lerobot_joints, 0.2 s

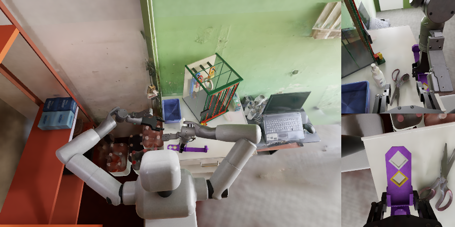R joints 127 37 -130 -121 82 53 23, 309 -96 75, 2 14 -99, 100 -9 1, 45. L joints -118 50 122 -99 -87 4 -51, 399 12 241, -6 -91 -41, -100 7 -1, 50. Camera -133 -25 1241, 52 -1 -85, -5 -100 -1
{"right_j1.pos": 126.8, "right_j2.pos": 37.1, "right_j3.pos": -129.9, "right_j4.pos": -120.6, "right_j5.pos": 82.4, "right_j6.pos": 52.6, "right_j7.pos": 23.1, "right_grip.pos": 62, "left_j1.pos": -118.1, "left_j2.pos": 50.2, "left_j3.pos": 121.7, "left_j4.pos": -98.9, "left_j5.pos": -87.2, "left_j6.pos": 3.9, "left_j7.pos": -51.0, "left_grip.pos": 69}

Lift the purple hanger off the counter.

{"right_j1.pos": 126.5, "right_j2.pos": 37.9, "right_j3.pos": -129.4, "right_j4.pos": -120.7, "right_j5.pos": 82.4, "right_j6.pos": 52.1, "right_j7.pos": 23.8, "right_grip.pos": 0, "left_j1.pos": -118.1, "left_j2.pos": 50.2, "left_j3.pos": 121.7, "left_j4.pos": -98.9, "left_j5.pos": -87.2, "left_j6.pos": 3.9, "left_j7.pos": -51.0, "left_grip.pos": 69}
